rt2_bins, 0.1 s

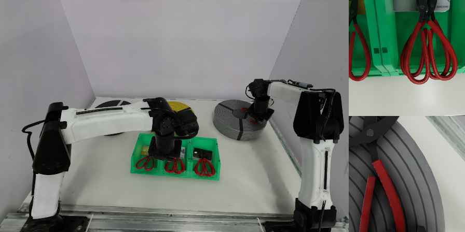R 481 -421 85, 22 -31 -93, -72 -70 6, 17. L 193 40 147, 17 1 -98, -13 -99 -3, 17. Camera -170 7 662, 76 1 -65, 2 -100 1

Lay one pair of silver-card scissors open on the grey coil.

0 128 128 137 129 123 128 213 132 123 125 116 121 127 211
